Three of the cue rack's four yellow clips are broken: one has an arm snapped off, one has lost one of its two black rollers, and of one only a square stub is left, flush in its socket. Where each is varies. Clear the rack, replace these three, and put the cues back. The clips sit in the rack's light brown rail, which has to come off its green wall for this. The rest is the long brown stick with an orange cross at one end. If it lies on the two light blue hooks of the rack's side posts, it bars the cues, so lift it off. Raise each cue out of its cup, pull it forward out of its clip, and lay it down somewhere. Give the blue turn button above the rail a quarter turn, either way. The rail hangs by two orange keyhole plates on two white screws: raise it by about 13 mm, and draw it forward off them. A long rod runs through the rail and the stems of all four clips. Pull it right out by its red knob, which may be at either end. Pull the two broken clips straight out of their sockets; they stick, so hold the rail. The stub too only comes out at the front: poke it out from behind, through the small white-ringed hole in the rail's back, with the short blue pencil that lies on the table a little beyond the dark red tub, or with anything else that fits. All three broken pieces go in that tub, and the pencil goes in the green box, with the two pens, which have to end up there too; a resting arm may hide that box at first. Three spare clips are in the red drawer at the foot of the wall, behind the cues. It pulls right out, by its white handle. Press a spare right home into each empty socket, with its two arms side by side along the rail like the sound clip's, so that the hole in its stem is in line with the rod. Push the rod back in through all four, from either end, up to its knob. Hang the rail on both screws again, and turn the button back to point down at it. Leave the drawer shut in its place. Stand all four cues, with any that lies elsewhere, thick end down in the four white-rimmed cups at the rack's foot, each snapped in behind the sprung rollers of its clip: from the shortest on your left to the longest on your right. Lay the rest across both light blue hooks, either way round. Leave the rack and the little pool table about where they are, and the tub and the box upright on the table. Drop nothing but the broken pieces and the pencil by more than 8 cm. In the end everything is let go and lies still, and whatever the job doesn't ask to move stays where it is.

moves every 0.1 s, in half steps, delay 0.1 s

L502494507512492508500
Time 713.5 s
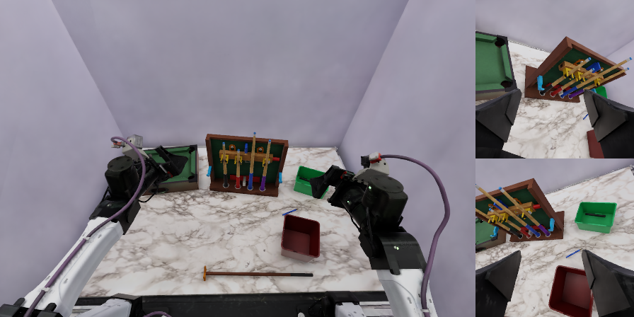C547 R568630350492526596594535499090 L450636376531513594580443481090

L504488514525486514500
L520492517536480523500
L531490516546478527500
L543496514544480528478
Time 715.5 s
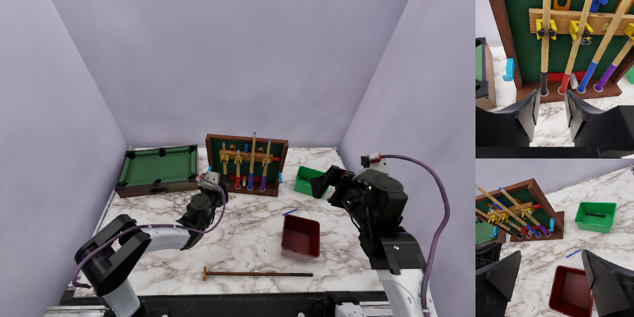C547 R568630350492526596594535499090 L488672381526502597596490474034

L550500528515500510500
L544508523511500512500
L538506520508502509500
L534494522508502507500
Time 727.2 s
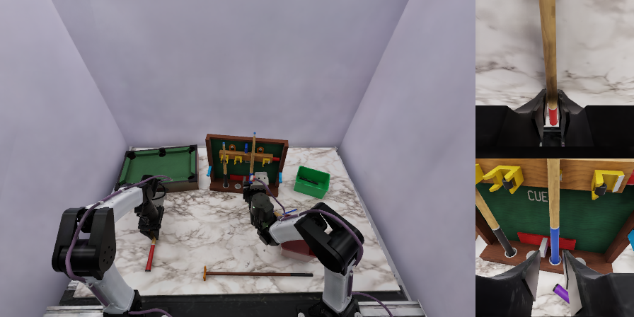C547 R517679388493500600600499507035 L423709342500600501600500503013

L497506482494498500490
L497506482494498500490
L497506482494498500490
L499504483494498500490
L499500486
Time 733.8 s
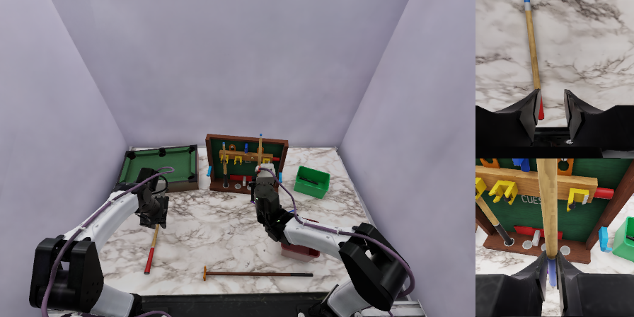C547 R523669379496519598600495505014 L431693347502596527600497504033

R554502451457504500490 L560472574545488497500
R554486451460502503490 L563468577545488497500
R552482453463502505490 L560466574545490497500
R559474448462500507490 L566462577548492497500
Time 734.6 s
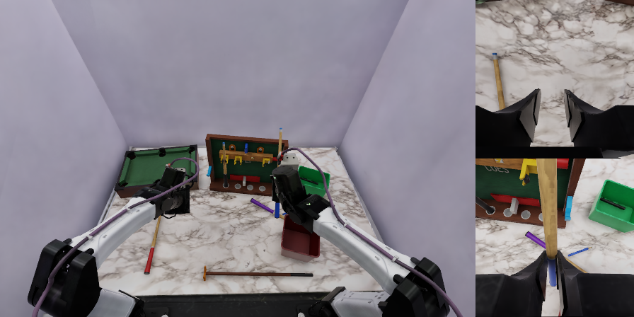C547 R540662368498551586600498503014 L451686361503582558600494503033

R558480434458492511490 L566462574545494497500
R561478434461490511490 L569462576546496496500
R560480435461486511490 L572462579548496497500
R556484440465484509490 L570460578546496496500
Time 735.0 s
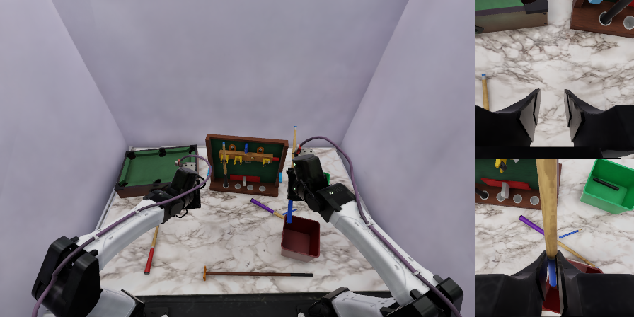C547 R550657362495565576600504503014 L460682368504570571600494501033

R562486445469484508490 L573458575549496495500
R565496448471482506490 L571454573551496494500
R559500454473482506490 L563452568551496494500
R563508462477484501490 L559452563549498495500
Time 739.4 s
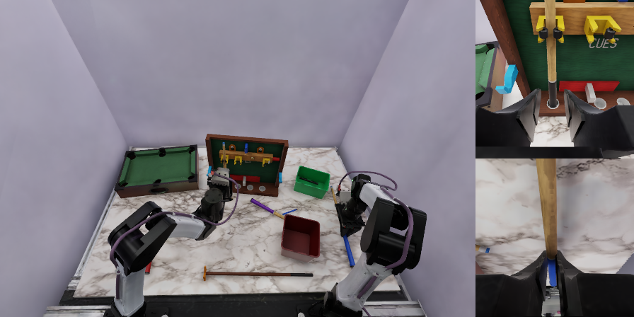C547 R607709344501600503600500496014 L488678392511500599599499489033

R490512475490500502490
R493508483493500502490
R497502492
R497500495
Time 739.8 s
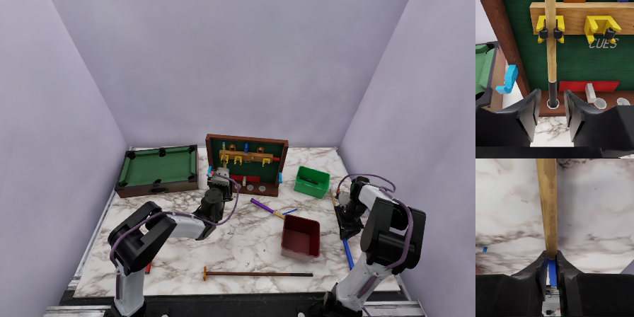C547 R606710342500600501600500496014 L488678392511500599599499489033

R498500496
R498500496
hold
hold
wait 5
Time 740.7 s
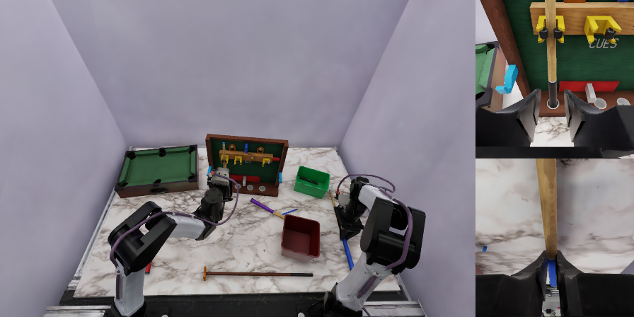C547 R606710341500600500600500496014 L488678392511500599599499489033

hold
L502506515497502503500
L506508529
L506510529
L505514528495502503500
L504514522495502503500
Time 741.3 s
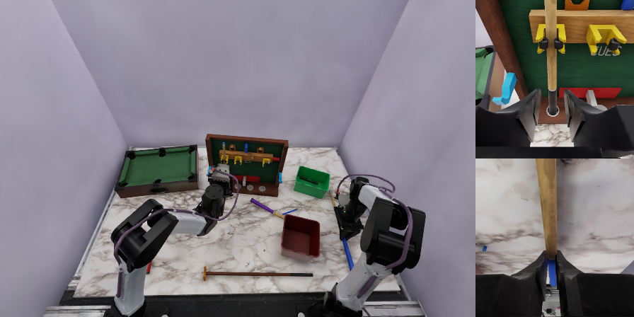C547 R606710341499600500600500496014 L489677396511500599599499489033

L506510524
L505508518
L504510514
L502510513
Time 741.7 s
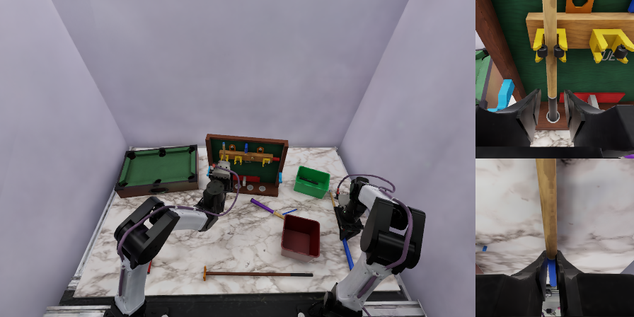C547 R606710341499600500600500496014 L489677400511500599599499489033

L502506515
L501504517499500502500
L501506517
L502508510
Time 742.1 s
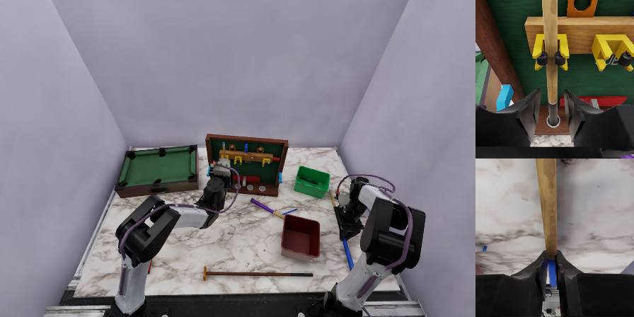C547 R606710341499600500600500496014 L489677402511500599599499489033

L502510504
L501508498
L501508498
L501508498
L501506498
L501506498
L501506498
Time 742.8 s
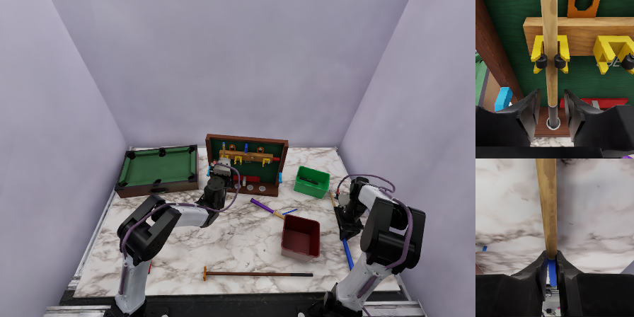C547 R606710341499600500600500496014 L489677403511501599599500489033

L500504500
hold
hold
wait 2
L500500500501498498467
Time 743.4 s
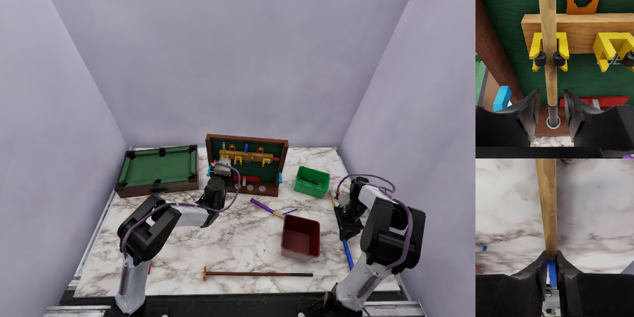C547 R606710341499600499600500496014 L489678403511501599599500489033

L500500500501498498467
L500500500501498498478
L500500500501498498487
L500500500501500498487
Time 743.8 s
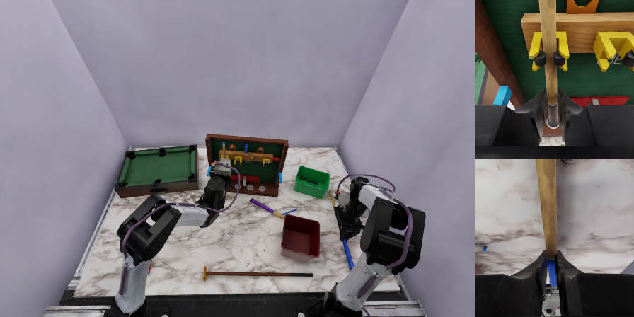C547 R606710341499600499600500496014 L489678403511501599599500489013

L500500500501500498487
R500500500500500500520 L498496499496500502490
R500500500500500500520 L500494497492500506490
R500500500500500500518 L498482496492500506490
L497468495492500506490
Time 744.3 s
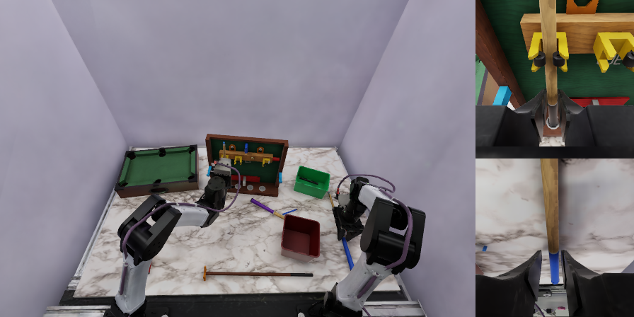C547 R606710341499600499600500496031 L489678403511502599599500489013

L493454483500498500490
L490440472507496495490
R492476482492500503500 L487438460509496492490
R485452466485500505500 L482442447509494492490
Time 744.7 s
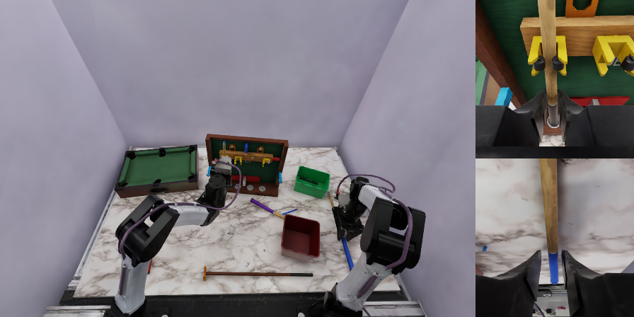C547 R606710341499600499600501496032 L489677403511504599599501489013

R478430449478498510500 L481448440509494492490
R487414481498488506500 L480462432504496495490
R495406514518476500500 L478468428503496497490
R486398525530466502500 L473488434489498501490
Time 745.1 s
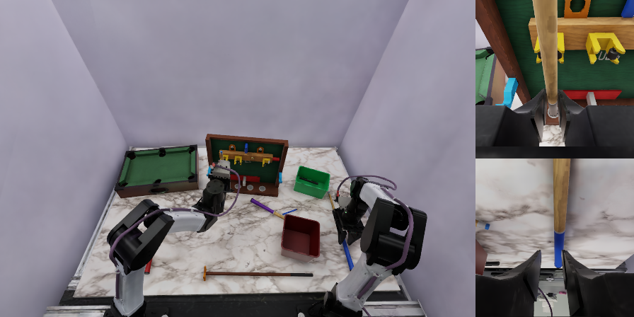C547 R603705336496599490600504497032 L488675396510503599599500490013

R472394523531460504500 L473506439478498504490
R463406518526462507500 L477514450475500504490
R450412517524464506500 L470524447468498506490
R443414519524468506500 L465532437462498507490
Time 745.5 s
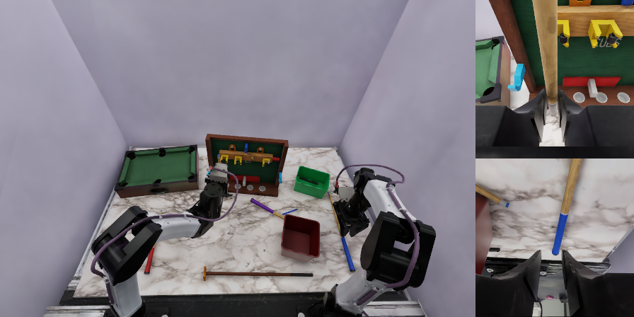C547 R601692338497600502599503512032 L486675389510510599600501490013

R442420521523470504500 L463534436461498508490
R434420530526472501500 L457526428459500507490
R430424537527472500500 L454524422458500506490
R432432538526474501500 L452526421458500506490
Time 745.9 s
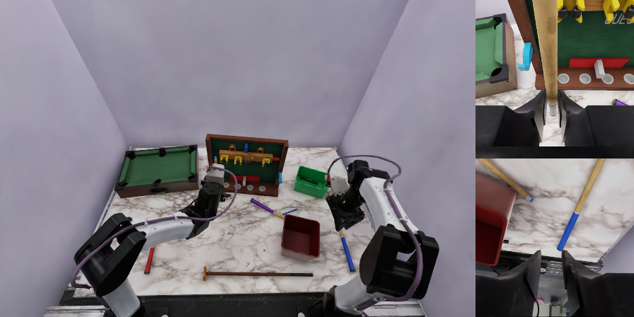C547 R593683340496599509597502526032 L481678383508526596600503491013

R428440543526476501500 L447522418456500504490
R427444547527478500500 L442522417456500504490
R418448553527476500500 L439518415454500504490
R416452559528474498500 L434510418455500503490
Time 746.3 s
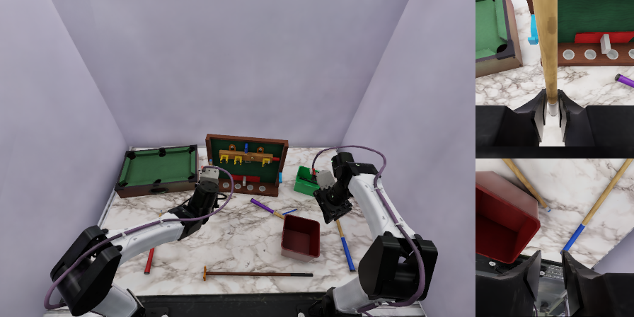C547 R582678345494599515592499540032 L476679373508543590599503490013

R419458565528472498500 L434502418457500500490
R422466570528472498500 L438492422460502500490
R424480574525470498500 L438484419460504497490
R421490577524468497500 L435482416459506496490
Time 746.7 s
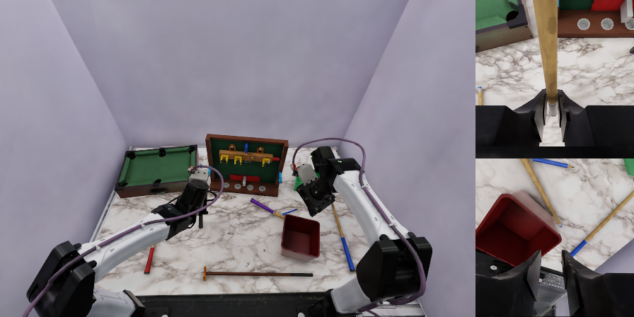C547 R568674351491597522584495554032 L467680364507560580599502490013

R428494573524470497500 L437484418460506494490
R428498576524466497500 L434488415460508494490
R427500577524462497500 L433492412460510494490
R431500578524462497500 L438494416461512495490
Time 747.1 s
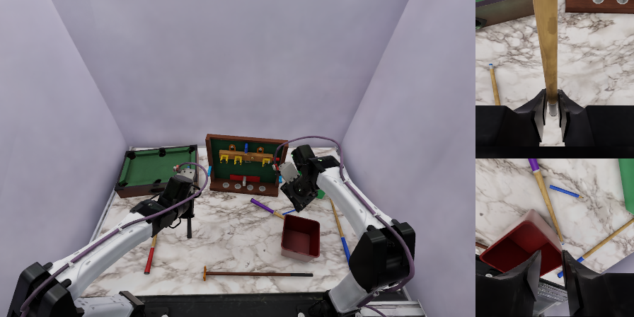C547 R558677357489597523575492566032 L457678355509573568599497490013

R434510572521462497500 L431494424464516495490
R436516566520462499500 L428494431466518497490
R447510560518468500500 L437494442473518498490
R453510557518474500500 L434500448474518499490
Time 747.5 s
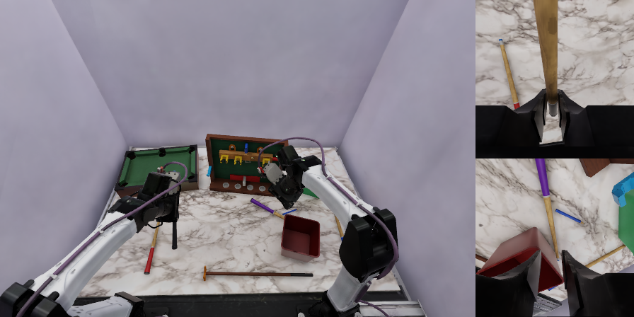C547 R549683362487597523562490577032 L445678348511583555599493491013

R455512554517478502500 L436504452476518500490
R459510552516482503500 L435504456479516500490
R463512548516486503500 L428512464479512503490
R467512543514492505500 L428524466476514506490
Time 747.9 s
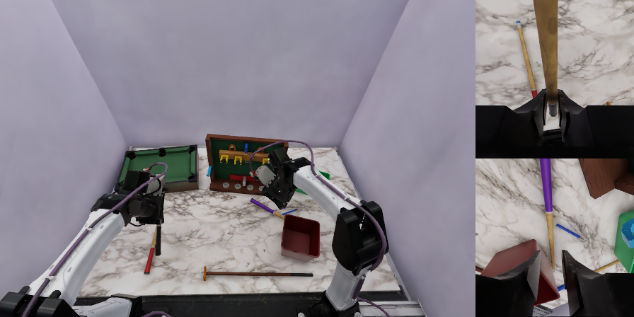C547 R544688365486597522556489582032 L433679345511588546599492491013

R470512540516496506500 L426532469475512507490
R475506534514496505500 L450524472479512506490
R479514527510498504500 L450524475479508506490
R483522520507498504500 L448526478479504506490
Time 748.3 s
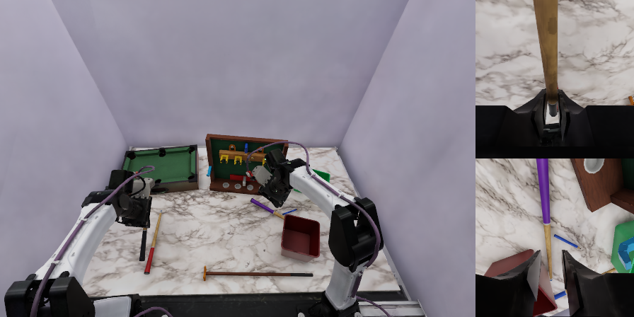C547 R542690369485596525554487583032 L421684342508593537600495492013

R485530514 L432536480475498507490
R487524512 L442530478479498506490
R488520511504500501500 L446534477475498507490
R488518511504498501500 L445536475472496507490
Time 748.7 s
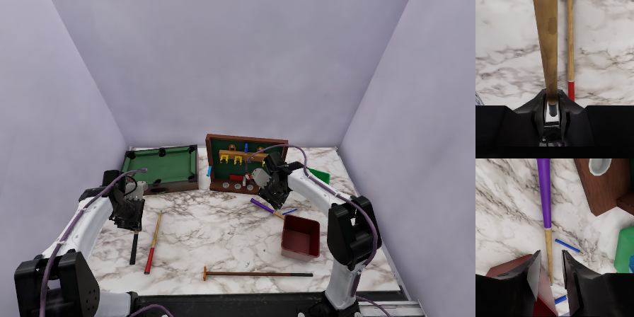C547 R541694369485596524554487583032 L411690342504596528600497495013

R489520506 L443540477469494508490
R490524505502498501500 L441550470461490508490
R492522506 L451548468461490508490
R489516512 L467532471468494506490
